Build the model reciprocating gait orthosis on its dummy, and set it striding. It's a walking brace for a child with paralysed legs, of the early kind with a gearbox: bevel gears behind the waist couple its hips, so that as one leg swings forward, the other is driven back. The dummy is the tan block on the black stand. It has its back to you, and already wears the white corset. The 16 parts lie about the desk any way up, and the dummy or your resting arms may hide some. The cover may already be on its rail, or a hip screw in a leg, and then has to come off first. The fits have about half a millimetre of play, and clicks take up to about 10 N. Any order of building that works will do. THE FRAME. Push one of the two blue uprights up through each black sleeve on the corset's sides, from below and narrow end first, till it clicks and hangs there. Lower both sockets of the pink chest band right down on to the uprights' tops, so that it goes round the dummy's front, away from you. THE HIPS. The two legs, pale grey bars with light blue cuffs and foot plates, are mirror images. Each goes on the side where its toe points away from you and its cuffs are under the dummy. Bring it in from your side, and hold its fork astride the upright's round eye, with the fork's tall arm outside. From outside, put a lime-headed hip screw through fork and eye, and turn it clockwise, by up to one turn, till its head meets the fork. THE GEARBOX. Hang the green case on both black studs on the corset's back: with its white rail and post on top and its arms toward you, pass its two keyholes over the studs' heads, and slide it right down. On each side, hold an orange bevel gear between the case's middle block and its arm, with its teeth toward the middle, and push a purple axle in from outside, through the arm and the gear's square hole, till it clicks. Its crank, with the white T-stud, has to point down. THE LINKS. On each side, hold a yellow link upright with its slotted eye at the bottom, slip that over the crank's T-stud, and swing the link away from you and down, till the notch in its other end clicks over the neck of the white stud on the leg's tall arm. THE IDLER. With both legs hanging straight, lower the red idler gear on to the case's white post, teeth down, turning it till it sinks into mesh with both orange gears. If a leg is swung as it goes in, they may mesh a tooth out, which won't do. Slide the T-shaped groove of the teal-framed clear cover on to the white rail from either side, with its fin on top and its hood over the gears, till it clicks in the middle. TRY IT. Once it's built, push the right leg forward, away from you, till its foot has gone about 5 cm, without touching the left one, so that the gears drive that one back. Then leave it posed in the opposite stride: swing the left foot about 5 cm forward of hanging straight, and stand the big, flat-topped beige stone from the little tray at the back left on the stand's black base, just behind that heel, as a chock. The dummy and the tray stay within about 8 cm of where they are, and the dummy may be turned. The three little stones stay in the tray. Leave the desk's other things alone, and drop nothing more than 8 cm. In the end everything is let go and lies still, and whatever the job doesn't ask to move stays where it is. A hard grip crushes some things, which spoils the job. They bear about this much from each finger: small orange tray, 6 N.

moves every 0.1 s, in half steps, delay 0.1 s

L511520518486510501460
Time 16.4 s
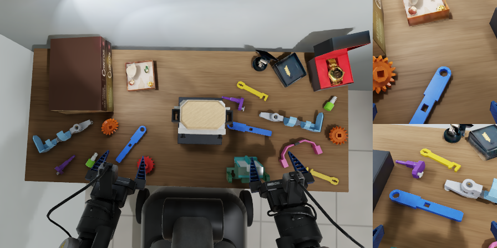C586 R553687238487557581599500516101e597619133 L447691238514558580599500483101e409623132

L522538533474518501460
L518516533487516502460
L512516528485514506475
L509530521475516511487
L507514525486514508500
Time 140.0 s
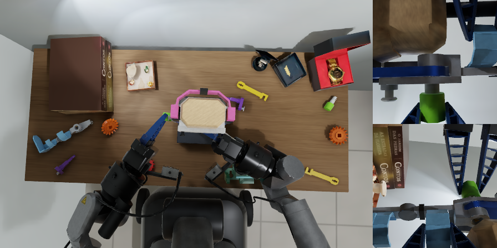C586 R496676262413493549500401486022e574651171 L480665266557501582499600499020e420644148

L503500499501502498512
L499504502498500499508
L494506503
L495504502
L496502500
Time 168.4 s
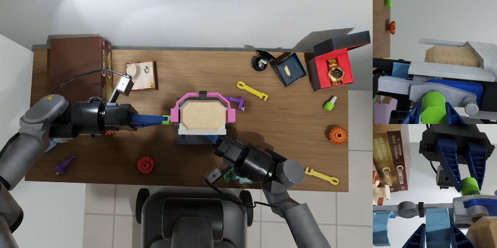C586 R496676260414495550502400494022e576651168 L482665261600501500501401513021e401621218

R498498496
R498500496
R498500496
R498498496
hold
hold
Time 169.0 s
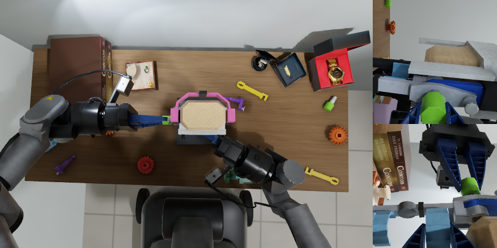C586 R496676260414495550502400494022e576651168 L482665261600500500500401513021e401621217

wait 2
L500498500
L500498500530502501490
L500500500562502501490
L502500501569500500490
L502500501569500500490
L502500501569500500490
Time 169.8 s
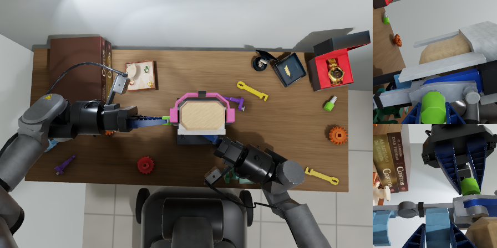C586 R495676259413495550502400494022e576651168 L481665261600501499501407464021e401622216

L502502501570500498490
L503502502570500498490
L503502502567500499490
L502502501567500499490
L503502502569500500490
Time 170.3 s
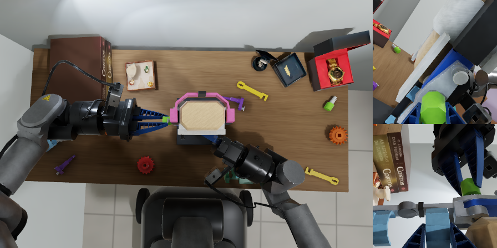C586 R495676259413495550502400494022e576651168 L482665261600501499500450413020e400624213

L503502502569498500490
L503502502568498497490
L501502503567500499490
L502502504569500500490
L502502504569500500490
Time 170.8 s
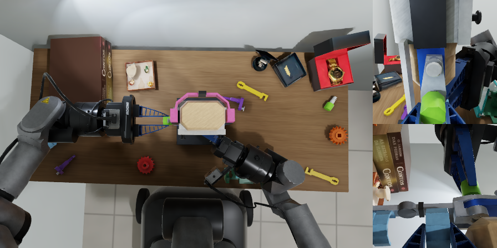C586 R495676259413495550502400494022e576651168 L482665262600501499499515401020e400626210

L501502503567498499490
L501502503551498499490
L501504503532498500490
L501504503530500501490
L502502504530500501490
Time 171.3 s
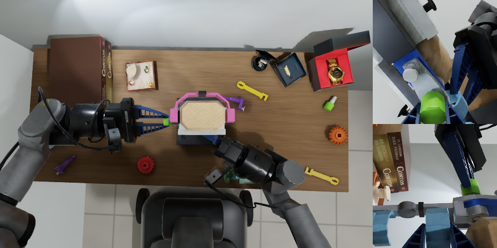C586 R495676259413495550502400494022e576651168 L482665262600501499499558418020e400628208

L502502504528498500490
L501504503529498498490
L501504503531500499490e501500503
L502502504530500501490e498496503
L501504503515498502490
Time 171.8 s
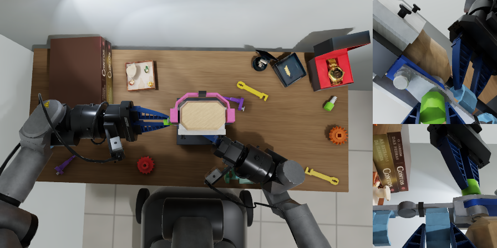C586 R495676259414495550502400494022e576651168 L482665262600500499499578438020e400629207

L501504503
L501504503
L501504503
L501504503
L501502503
L501504503
L501504503
L501504503
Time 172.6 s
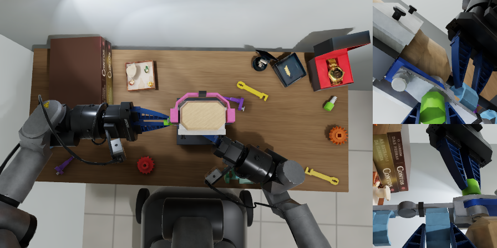C586 R495676259414495550502400494022e576651168 L482665262600500499499579439020e400629207

L501504503
L501504503
L501504503
L501504503
L501502503
L500500500
L500500500527498501490
L502500501556500502490
L502500501564500500490
L501500503563500499490
L501500503563500499490
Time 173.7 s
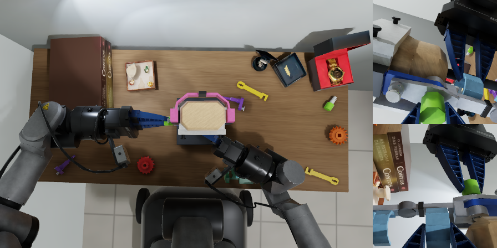C586 R495676259414495550502400494022e576651168 L483664262600501500499598481020e400631205

L502500501563500499490
L502500501547500499490
L499500502532500500490e497498501
L500500500528500500490e496496502
L500500500527500501490
